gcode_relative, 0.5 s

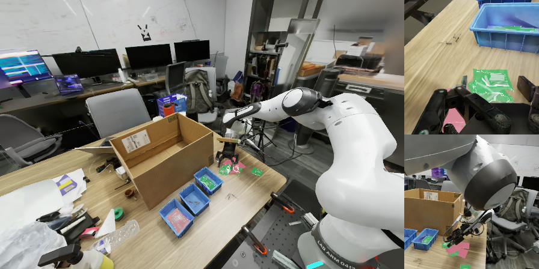R 516 -61 27, -42 71 -56, 90 40 -18, 75. Camera 99 395 738, 65 -47 -59, -62 -79 -5

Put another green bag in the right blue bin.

G91 G1 X0.3 Y0.4 Z0.7 A0.0 B0.0 C0.1 S75.0
